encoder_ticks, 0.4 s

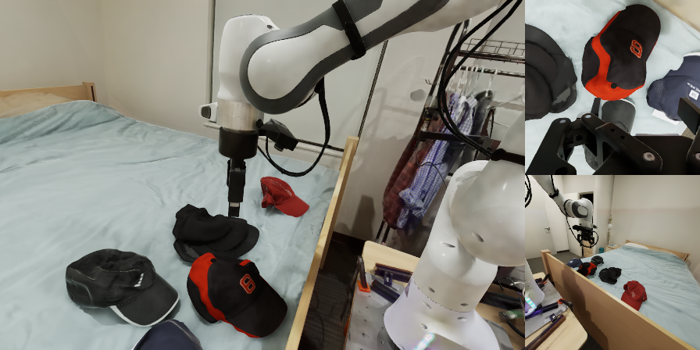R joints -6 -15 16 -142 9 127 -25, 433 94 287, -2 5 -100, -51 86 5, 87. Camera 200 516 589, 35 -84 -43, -90 -43 10
1985,1879,2230,436,2146,3488,1763,87

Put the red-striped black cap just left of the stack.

1985,1890,2230,446,2146,3487,1762,88
